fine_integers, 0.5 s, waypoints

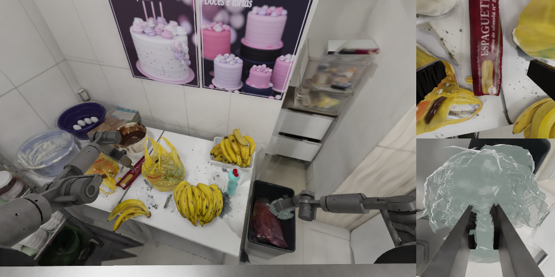R 517 -435 -35, 19 4 -98, 21 -98 0, 12. L 716 475 130, 18 -10 -98, -50 -87 -1, 96. Base. Camera 61 -1 1087, 66 0 -75, -1 -100 0
51704,-43505,-3470,-30852,-3259,-3078,1169,71635,47517,12966,29705,-7997,3161,9597,0,0,0

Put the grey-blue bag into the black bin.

52131,-44598,-4272,-30865,-3253,-3287,44,71620,47505,12960,29707,-7983,3154,9570,-19,16,5
